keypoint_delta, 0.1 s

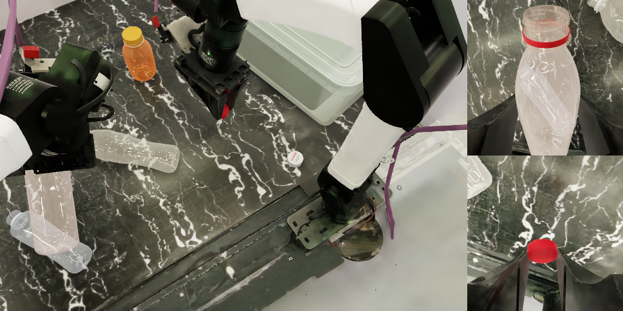R -26 593 415, -25 97 -2, 61 17 78, 30. L -289 549 277, -51 77 37, 85 40 33, 60. Camera 705, 0 88 47, 100 0 0

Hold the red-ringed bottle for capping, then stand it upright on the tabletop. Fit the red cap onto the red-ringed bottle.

R453450508471476467434484472 L496476490518458560526450596
